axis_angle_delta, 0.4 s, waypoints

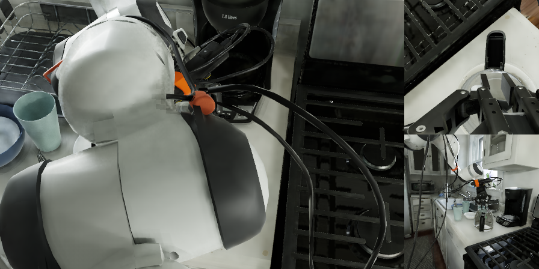R 563 -208 168, -40 -37 -84, -35 91 -23, 22. Camera 3 9 906, 60 -21 -77, -35 -94 -2

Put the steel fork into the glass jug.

position: 0.1 -0.4 0.1; rotation: -0.50 -0.62 -0.60 1.2; gripper: 2.2
